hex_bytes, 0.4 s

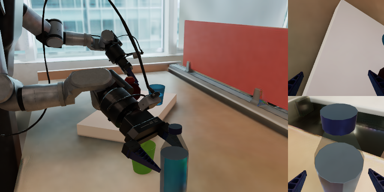R 62 345 580, 68 38 -62, -68 1 -74, 97. L -37 374 1393, 64 70 -32, -2 -41 -91, 103. Camera 467, 0 31 95, 100 1 0

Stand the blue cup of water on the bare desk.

80680072A8008008000DF800800800800800800000
